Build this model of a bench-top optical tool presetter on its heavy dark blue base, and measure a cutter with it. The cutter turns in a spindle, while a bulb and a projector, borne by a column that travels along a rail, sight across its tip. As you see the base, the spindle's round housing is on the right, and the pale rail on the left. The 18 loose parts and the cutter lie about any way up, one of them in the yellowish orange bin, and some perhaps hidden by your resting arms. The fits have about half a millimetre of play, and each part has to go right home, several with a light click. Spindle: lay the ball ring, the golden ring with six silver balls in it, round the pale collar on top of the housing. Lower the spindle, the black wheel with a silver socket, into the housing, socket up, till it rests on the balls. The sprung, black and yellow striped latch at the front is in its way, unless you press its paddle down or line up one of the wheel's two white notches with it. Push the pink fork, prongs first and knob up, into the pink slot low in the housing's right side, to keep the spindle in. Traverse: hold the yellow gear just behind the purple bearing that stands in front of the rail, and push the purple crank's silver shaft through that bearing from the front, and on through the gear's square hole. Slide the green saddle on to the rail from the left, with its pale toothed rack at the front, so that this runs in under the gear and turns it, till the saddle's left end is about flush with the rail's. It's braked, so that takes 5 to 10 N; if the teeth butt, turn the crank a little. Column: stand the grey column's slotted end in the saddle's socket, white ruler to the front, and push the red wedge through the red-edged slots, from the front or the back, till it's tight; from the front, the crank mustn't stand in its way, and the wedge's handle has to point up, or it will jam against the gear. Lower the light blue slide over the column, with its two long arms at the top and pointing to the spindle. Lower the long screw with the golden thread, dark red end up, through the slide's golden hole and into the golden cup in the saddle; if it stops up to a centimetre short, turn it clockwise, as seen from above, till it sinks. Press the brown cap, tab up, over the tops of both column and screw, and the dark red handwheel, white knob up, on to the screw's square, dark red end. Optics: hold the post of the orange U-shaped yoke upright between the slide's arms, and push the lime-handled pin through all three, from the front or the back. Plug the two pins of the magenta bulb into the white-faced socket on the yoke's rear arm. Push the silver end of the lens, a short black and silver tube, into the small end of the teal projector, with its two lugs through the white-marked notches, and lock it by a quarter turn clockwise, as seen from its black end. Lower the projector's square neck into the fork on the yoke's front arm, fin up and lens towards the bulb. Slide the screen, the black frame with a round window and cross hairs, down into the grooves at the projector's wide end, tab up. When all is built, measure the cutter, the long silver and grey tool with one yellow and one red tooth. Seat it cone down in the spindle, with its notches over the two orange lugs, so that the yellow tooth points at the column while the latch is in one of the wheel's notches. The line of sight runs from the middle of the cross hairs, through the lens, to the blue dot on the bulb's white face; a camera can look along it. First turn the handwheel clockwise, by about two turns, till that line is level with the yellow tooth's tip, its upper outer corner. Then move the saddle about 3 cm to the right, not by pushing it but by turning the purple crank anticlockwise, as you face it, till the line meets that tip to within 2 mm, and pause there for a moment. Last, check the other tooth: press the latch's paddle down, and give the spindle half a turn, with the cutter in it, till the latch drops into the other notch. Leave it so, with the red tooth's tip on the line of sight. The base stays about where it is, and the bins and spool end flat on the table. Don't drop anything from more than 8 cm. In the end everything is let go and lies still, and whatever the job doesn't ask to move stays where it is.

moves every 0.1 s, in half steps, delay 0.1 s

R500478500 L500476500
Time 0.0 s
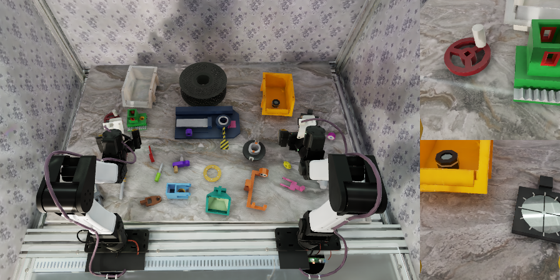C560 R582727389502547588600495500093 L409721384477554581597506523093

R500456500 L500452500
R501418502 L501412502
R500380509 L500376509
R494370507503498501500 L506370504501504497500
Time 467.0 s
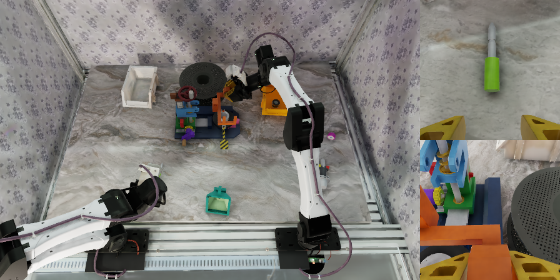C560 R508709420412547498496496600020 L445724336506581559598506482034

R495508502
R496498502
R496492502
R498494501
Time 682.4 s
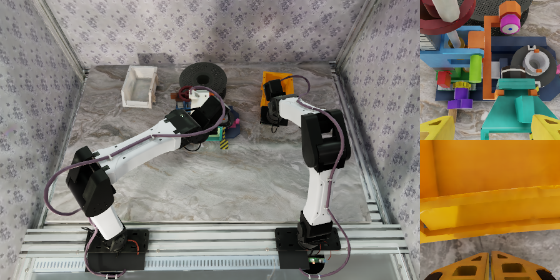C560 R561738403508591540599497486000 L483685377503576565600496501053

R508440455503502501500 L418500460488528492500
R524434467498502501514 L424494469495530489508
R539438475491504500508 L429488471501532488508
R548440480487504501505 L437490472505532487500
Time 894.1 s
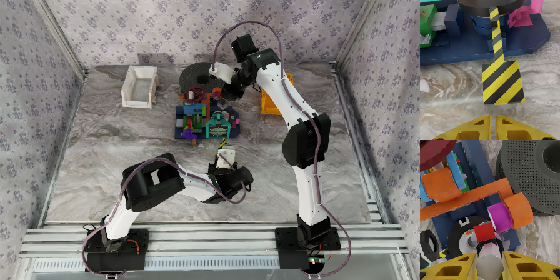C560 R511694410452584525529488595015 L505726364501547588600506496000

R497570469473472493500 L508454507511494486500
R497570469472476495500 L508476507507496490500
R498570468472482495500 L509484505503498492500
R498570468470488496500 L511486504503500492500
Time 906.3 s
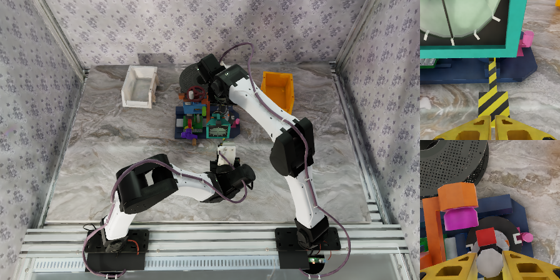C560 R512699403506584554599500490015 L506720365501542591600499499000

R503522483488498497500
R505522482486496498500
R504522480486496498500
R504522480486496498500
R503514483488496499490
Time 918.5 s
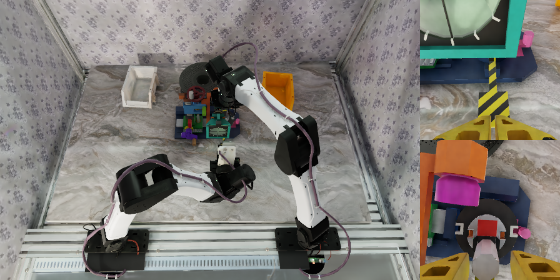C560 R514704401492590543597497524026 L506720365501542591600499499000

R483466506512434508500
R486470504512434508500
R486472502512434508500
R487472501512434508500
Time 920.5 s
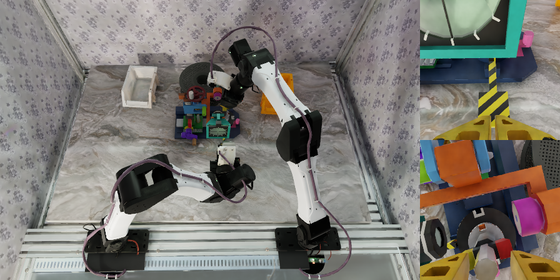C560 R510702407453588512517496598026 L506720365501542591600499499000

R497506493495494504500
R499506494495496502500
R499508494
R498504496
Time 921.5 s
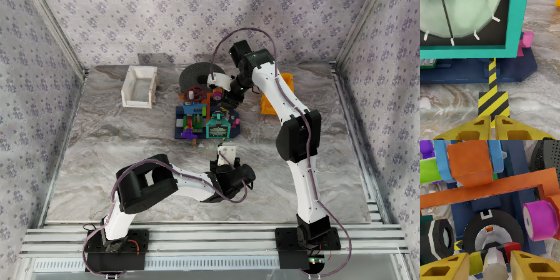C560 R509703405451587508514499599026 L506720365501542591600499499000

hold
hold
hold
hold
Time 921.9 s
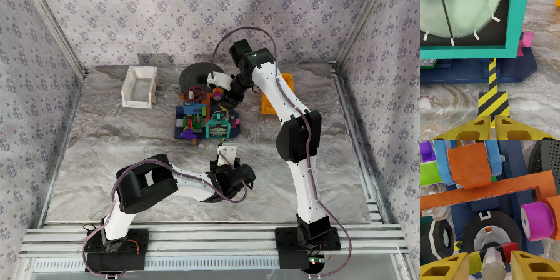C560 R509702406451587508514498599026 L506720365501542591600499499000

hold
hold
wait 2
R500500500500500500495
R502500499500500500495
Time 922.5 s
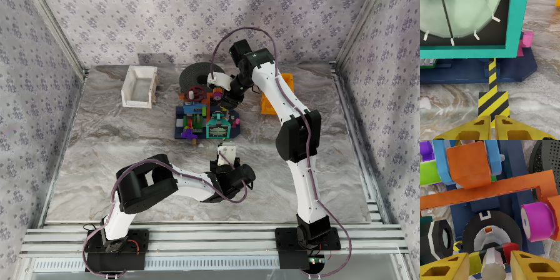C560 R509703406451587508514499599024 L506720365501542591600499499000

R500500500500500500495
hold
hold
hold
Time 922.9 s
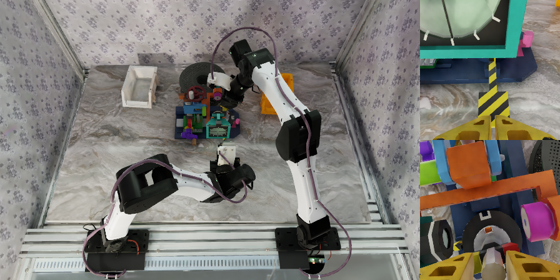C560 R509703406451587508514499599020 L506720365501542591600499499000

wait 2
R502500499500500500495
R500500500500500500495
R502500499500500500492
R500500500500500500493
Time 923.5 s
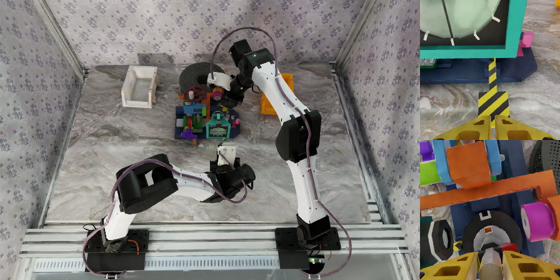C560 R509703406451587508514499599015 L506720365501542591600499499000

R500500500500500500494
R500500500500500500495
R500500500500500500495
R500500500500500500506
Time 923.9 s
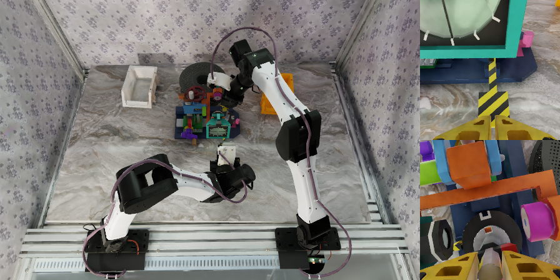C560 R509703406451587508514499599015 L506720365501542591600499499000

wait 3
R502508499499500498500
R504514500498500496500
R502512499498504496500
R500512500498508496500
R500512500498520496500
R501514497497534497500
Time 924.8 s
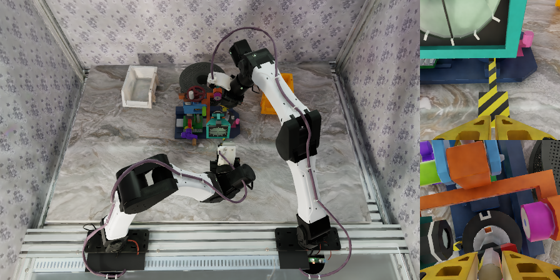C560 R509703406451587509516499599015 L506720365501542591600499499000

R504512498498544496500
R503512503498550495500
R503512501497552493500
R503512501497554493500
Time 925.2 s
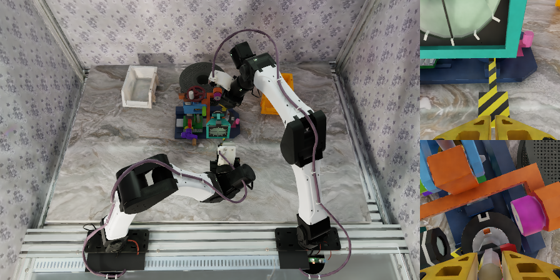C560 R510703406453586519537499593015 L506720365501542591600499499000

R504514498498556495500
R504514498498556495500
R504516498496556495500
R505518498495556494500
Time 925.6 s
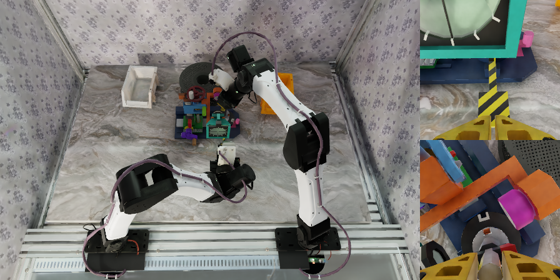C560 R511703406458586528555499584015 L506720365501542591600499499000

R505520496495556494500
R506522495495556494500
R506526495495556494500
R506528493495556494500
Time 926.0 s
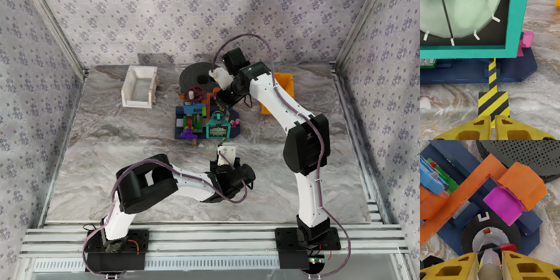C560 R512703405467587536572499569015 L506720365501542591600499499000

R507530492495556494500
R507532490493556494500
R507532490494556496500
R506532489494556496500
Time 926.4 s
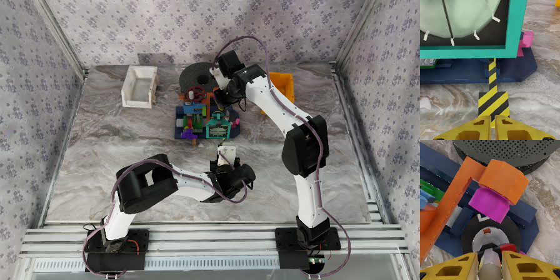C560 R512703405476587543586499550015 L506720365501542591600499499000

R506532489494556496500
R504532489494554496500
R504532489493554494500
R502530490493554494500
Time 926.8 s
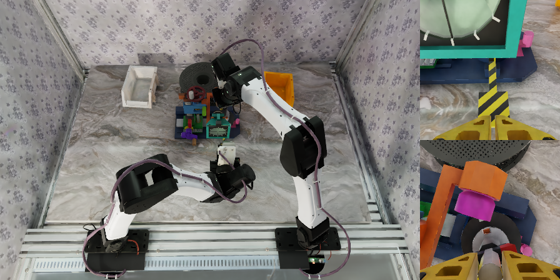C560 R513703404486587547596499529015 L506720365501542591600499499000

R501530488493554494500
R501530488494554496500
R500532487494546496500
R499532487494540496500
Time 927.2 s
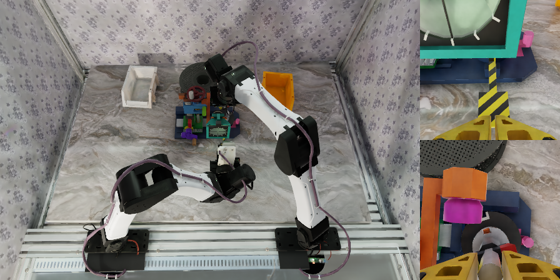C560 R513703403498587549600499507015 L506720365501542591600499499000

R499530487494534496500
R499530487494530496500
R498530486494528496500
R496530486494528496500
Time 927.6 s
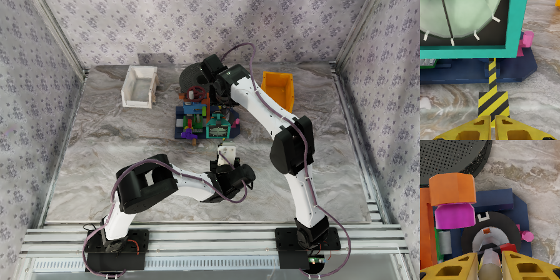C560 R513703402504587548600499493015 L506720365501542591600499499000

R495530489494526496500
R494530487494526496500
R496530486494526496500
R496530486494526496500
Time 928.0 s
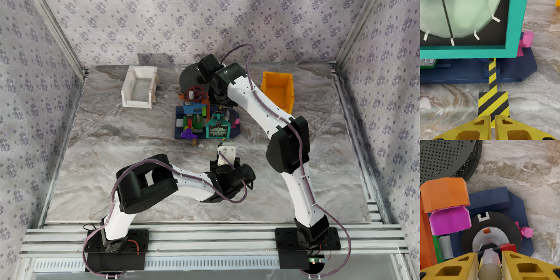C560 R513703402509588547599499483015 L506720365501542591600499499000

R494530487496520495500
R494530487496514495500
R492530488495508494500
R491528491496506495500
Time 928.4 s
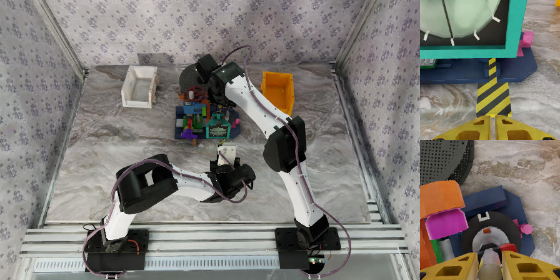C560 R513703402512588547597500476015 L506720365501542591600499499000

R491528489496506495500
R492528488496504495500
R493528490494504496500
R494528492494502496500
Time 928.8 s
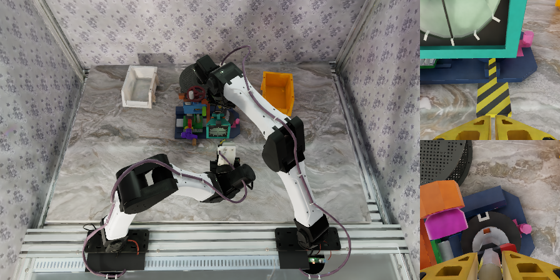C560 R513703401514587548597498475015 L506720365501542591600499499000

R495526494493502499500
R495526494493502499500
R497526493493502499500
R495526494493502499500
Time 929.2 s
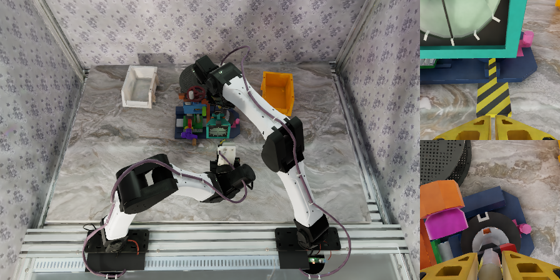C560 R513703401515587548597498474015 L506720365501542591600499499000

R494526492493500499500
R495526494493500499500
R497526493493500499500
R497526493493500499500
R495528494493500499500
R498518496496500500490 L488502492501504506490
R502510499 L477502484502510510500
R503506501500500500514 L464502479505514515500
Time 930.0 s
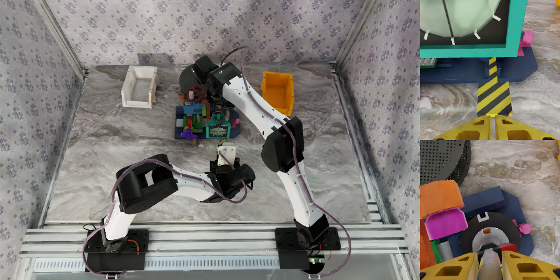C560 R513703401515587548597498474015 L504722364501542591600503498000

R503502501500500500513 L466488478507518515500
R503498501500500500510 L478476481509522511500
R504482505 L483472481511524510500
R504472505506498499500 L483474486513528514500
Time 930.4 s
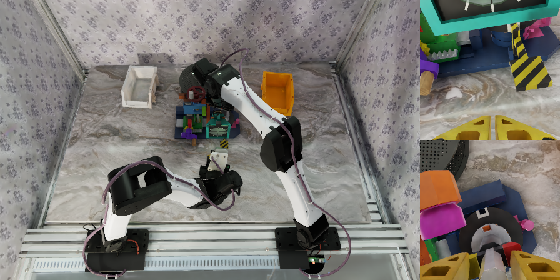C560 R512706401515588545596497473026 L496722361502541591598515491000

R504472505506498499500 L482476489513530518500
R505472506506498499500 L488474492514532520500
R505472506506498499500 L493470494515532519500
R505472506506498499500 L496470502515534519500
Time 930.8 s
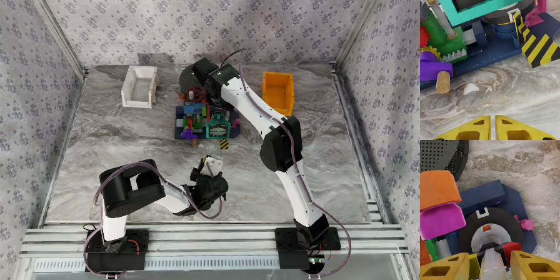C560 R512705401515588545596497473026 L491723358509539592593530478000

R506474504506498499500 L498470505515534519500
R504476505506498499500 L503468512516536521500
R504480505 L510466513516538521500
R506480504 L517466519517540523500
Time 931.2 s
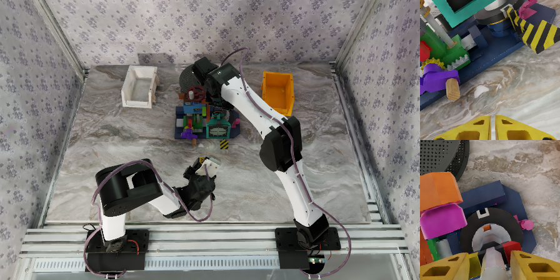C560 R512705401515588545596497473026 L488722360516537591583545467000

R506480504 L522466523520542524500
R506480504 L528468527520540524500
R503482503 L531470525518538520500
R503482503 L532478518515534518500
